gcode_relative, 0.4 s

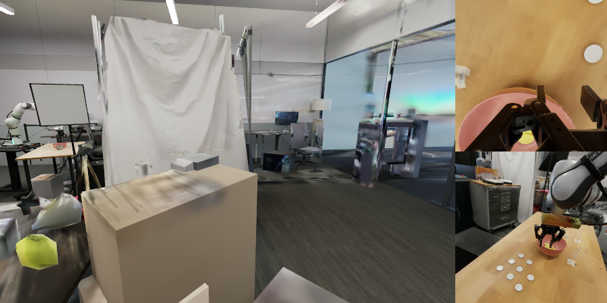R 633 26 97, 1 3 -100, 74 67 2, 40. Camera 2899 -3476 615, 7 98 -20, 100 -7 0

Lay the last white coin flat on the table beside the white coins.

G91 G1 X-48.5 Y90.8 Z-13.2 A0.1 B0.0 C-0.1 S39.8
